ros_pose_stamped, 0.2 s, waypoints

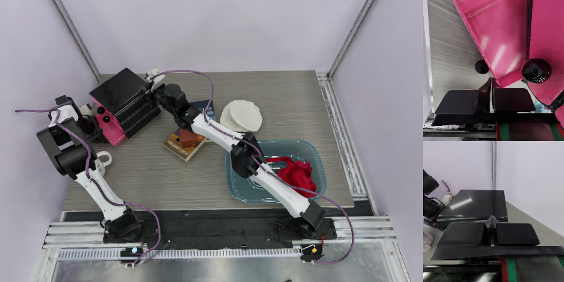R 499 282 200, 64 76 5, 77 -64 -1, 0. L 367 468 44, 31 -15 -94, 44 -85 28, 0. Camera -182 17 951, 51 0 -86, -1 -100 -1
right_pose: {position: {x: 0.4992, y: 0.2824, z: 0.1999}, orientation: {x: -0.626, y: -0.289, z: -0.656, w: 0.308}}
right_gripper: {position: 0.0000}
left_pose: {position: {x: 0.3672, y: 0.4676, z: 0.0436}, orientation: {x: 0.953, y: 0.245, z: 0.132, w: 0.115}}
left_gripper: {position: 0.0000}

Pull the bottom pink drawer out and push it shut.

right_pose: {position: {x: 0.4985, y: 0.2816, z: 0.1707}, orientation: {x: -0.652, y: -0.301, z: -0.629, w: 0.296}}
left_pose: {position: {x: 0.3846, y: 0.4539, z: 0.0598}, orientation: {x: 0.924, y: 0.273, z: 0.221, w: 0.152}}
